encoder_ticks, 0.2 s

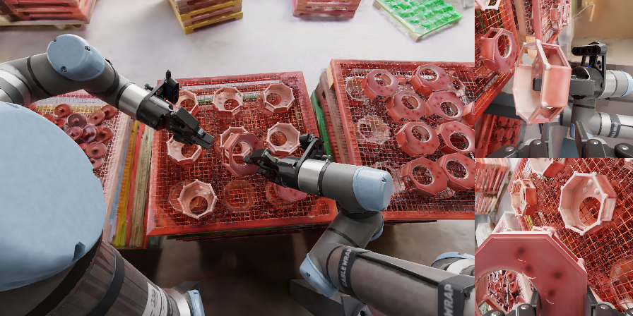R joints -43 -108 -145 35 99 82, 414 9 182, 41 68 -61, -32 -52 -79, 44. L joints -71 -114 -97 -129 47 71, 443 125 263, -43 -87 -25, -4 -25 97, 28. Camera 184 54 762, 39 -1 -92, -1 -100 1
1564,820,394,2445,3178,2986,44,1240,750,947,580,2585,2860,28

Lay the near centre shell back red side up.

1634,930,487,2020,3095,3001,4,1245,934,770,905,2674,2609,28
